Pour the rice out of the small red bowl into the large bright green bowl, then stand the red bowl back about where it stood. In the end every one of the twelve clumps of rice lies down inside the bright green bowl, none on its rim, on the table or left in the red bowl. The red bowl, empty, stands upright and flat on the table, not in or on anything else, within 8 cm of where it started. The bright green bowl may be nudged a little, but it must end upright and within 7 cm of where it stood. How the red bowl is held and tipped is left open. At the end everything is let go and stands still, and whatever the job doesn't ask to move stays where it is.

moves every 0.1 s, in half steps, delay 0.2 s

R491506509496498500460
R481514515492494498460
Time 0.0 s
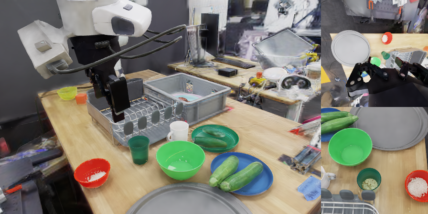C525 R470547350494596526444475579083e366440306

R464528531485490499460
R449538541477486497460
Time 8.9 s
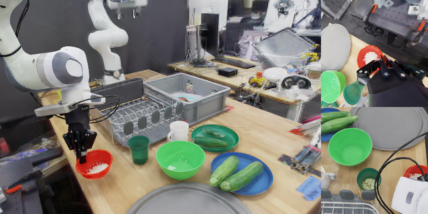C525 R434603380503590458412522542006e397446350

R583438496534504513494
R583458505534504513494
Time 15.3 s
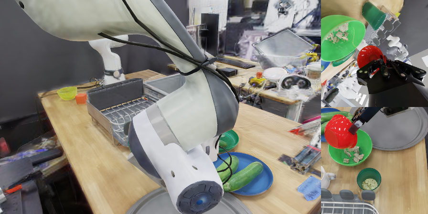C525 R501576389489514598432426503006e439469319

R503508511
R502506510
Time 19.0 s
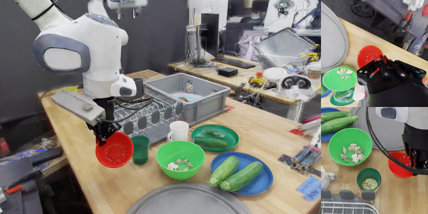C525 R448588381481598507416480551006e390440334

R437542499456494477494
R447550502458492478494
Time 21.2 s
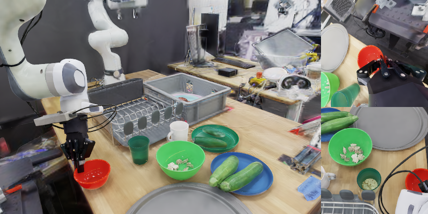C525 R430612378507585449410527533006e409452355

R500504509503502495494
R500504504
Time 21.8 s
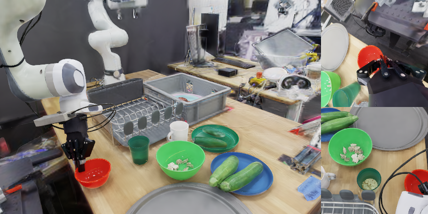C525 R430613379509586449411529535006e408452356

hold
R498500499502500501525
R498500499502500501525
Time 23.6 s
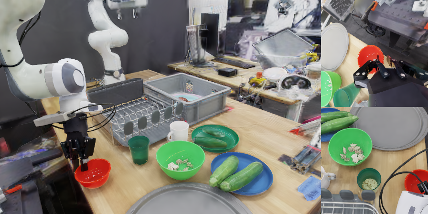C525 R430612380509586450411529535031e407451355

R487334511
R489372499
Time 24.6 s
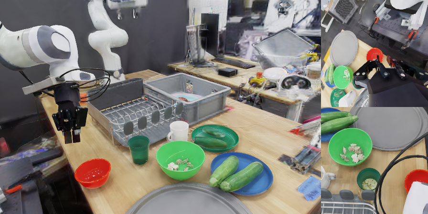C525 R428588383509586450412530536031e387441343

R502496505
R503498506
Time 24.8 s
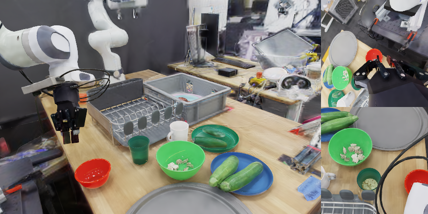C525 R427588382508586450411529535031e387441343

R503500504
hold
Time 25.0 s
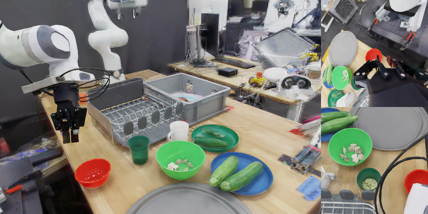C525 R427587383508586450411529535031e387441343

hold
hold
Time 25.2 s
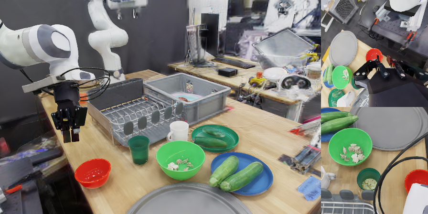C525 R427587383508586450411529535031e387441343

hold
hold
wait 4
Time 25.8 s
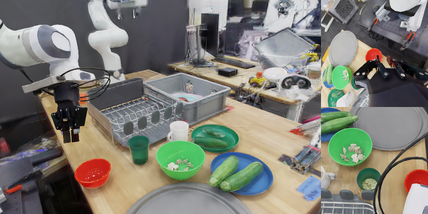C525 R427587383508586450411529535031e387441343

hold
hold
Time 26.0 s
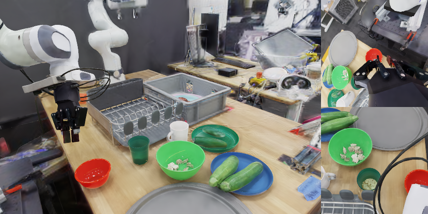C525 R427587383508586450411529535031e387441343

hold
hold
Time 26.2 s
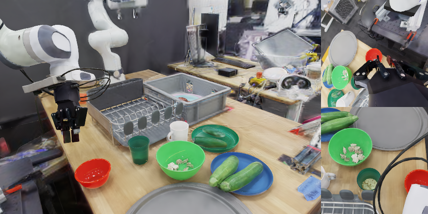C525 R427587383508586450411529535031e387441343

done
